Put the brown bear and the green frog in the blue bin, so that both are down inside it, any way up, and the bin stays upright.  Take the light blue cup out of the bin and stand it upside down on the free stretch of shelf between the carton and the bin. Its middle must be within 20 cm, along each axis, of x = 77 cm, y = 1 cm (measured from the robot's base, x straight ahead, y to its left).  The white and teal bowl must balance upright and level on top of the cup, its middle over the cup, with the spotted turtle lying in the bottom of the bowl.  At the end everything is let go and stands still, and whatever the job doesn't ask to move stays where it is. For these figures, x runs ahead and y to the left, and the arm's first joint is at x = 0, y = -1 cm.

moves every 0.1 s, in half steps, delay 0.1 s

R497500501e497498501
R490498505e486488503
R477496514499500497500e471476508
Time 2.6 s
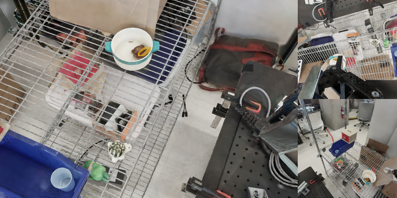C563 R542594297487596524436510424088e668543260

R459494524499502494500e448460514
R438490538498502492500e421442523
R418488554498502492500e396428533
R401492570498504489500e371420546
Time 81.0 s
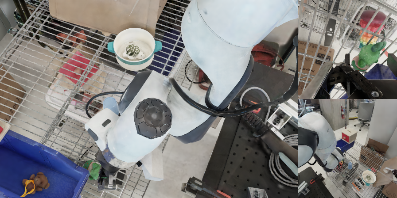C563 R468709305461592499504501400066e559567320

R489526498
R492516497
R495508497
R498504496
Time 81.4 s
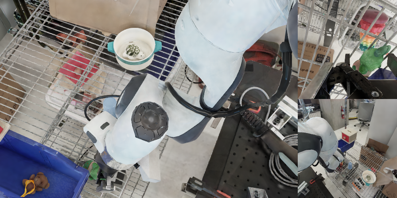C563 R467713306461592499504500400066e557570321

R499502494
R500502496
R500502496
R500500496
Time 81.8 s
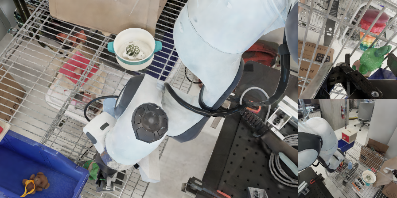C563 R466713305460592499504501400066e556571320

hold
hold
hold
hold
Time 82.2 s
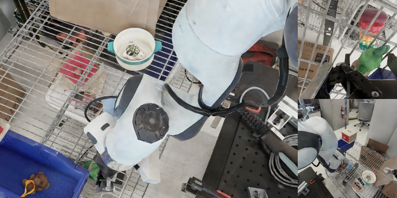C563 R466713305460592498504500400066e556571320

hold
hold
R500500500500500500460
R500500500500500500460
R500500500500500500460
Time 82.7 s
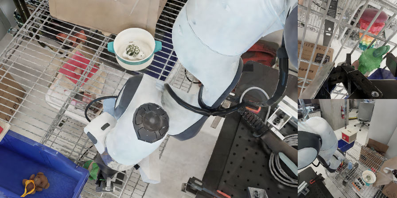C563 R466713305460592498504500400057e556571320

R500500500500500500460
R500500500500500500460
R500500500500500500468
R500500500500500500470
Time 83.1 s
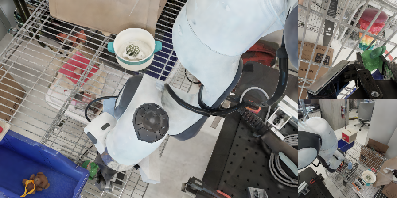C563 R466713305460592498504500400029e556571320

R500500500500500500470
R500500500500500500470
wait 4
R507490504
R512480508
R525462513
R538444519
R555422526508490495490
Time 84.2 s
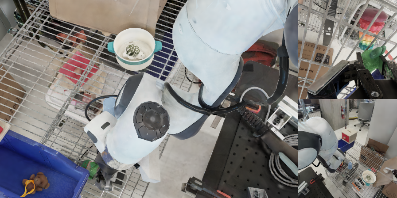C563 R467712305459591498504499400029e557570320

R566408530510482492490
R560422524511482490490
R562412518513476487490
R563420512514474485490
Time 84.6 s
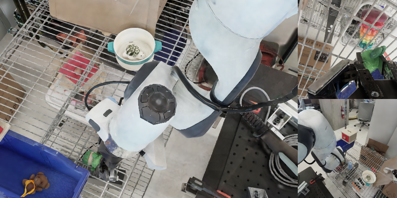C563 R469703309460592497510501401029e562562321

R571398512517464480490
R569414511516470482490
R552392497520458477490
R535374482522446473490
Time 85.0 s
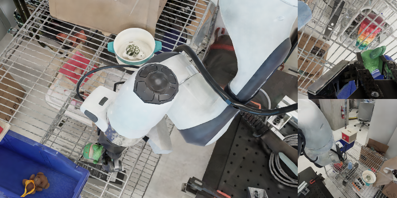C563 R472690310464593497524506403029e573553326

R496370455522434469490
R466378438523428467490
R431420425520426468490
R405458415514426466490
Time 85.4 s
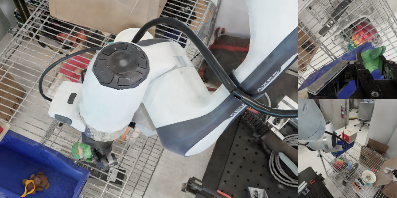C563 R468671306476597501552514415029e580548326

R397524420507428467490
R395578426500432467490
R421618449494440468490
R442638475494448472490
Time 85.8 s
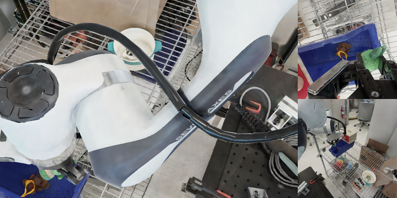C563 R454668295488599504578512438029e568556323

R462630492495456478490
R473612502497462482490
R479594503499472487490
R482582503501480491490
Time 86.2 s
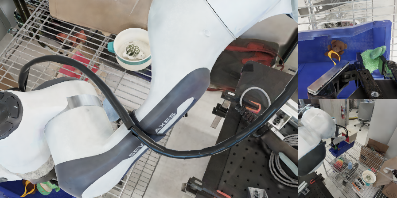C563 R448687294497600500589503454029e557574324

R484578499502486494490
R487578499502488494490
R487576499500490496490
R485572498500492496490
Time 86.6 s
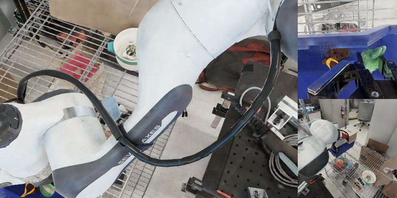C563 R446699295499600500590501457029e552583323

R485560498499492497490
R486548496498492499490
R488528492500490500490
R491514492500490500490
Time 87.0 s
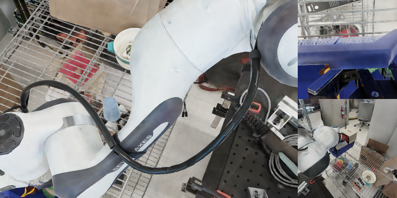C563 R445708296500600500590500457029e550590321

R494504491500490500490
R495500492500492500490
R497500493500492500490
R500502493500492500490
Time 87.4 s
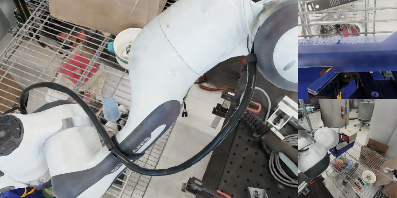C563 R444708296500600500590500457029e549591321

R500502493500492500490
R502502494
hold
hold
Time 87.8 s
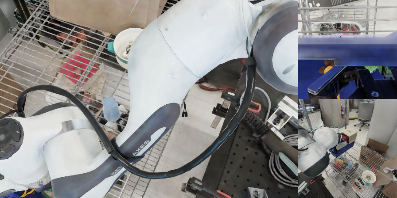C563 R444709295499600501592501461029e549591320

hold
R503496499
R503496499
R503496499
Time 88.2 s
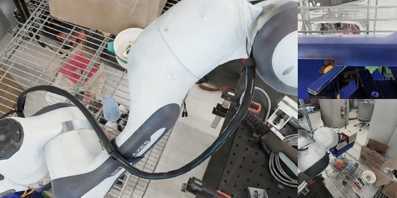C563 R444709295499600500592501461029e549591320

R503498499
hold
hold
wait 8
R503500499501500498514
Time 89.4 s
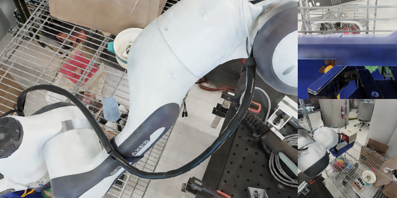C563 R444709295499600500592500461029e549591320

R503500499501500498513
R503500499501500498513
R503498499501500498506
hold
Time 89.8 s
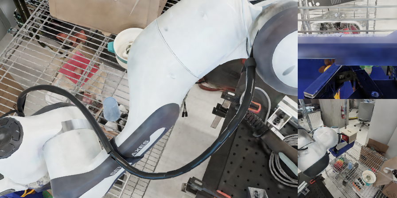C563 R444709295500600500592500461042e549591320

hold
hold
R503500502
R503500502
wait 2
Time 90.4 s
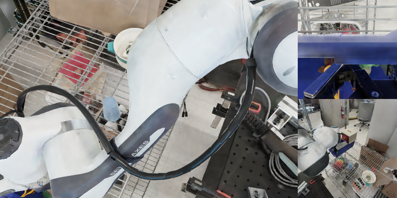C563 R444709295500600500592500461042e549591320

R500488500
R500474500
R500452500
R501432498
